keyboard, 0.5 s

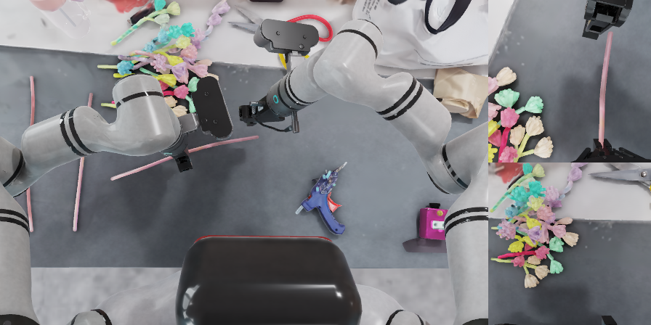R 12 750 182, -36 93 -3, 93 36 7, 0. L -121 774 123, 0 100 0, 30 0 -95, 6. Camera 854, 0 99 13, 100 0 0

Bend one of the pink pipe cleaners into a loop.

R> a1 f1 q1 L> d9 f1 w1 e2 x6
